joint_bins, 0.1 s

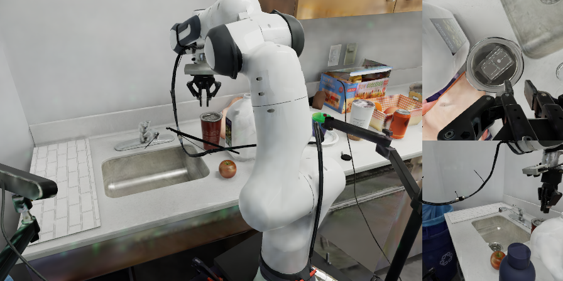R joints -4 21 -17 -90 6 110 20, 630 -200 194, -1 1 -100, 65 76 0, 22. Camera -328 443 675, 71 -50 -49, -58 -82 -1

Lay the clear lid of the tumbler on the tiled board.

130 129 125 128 129 130 152 65
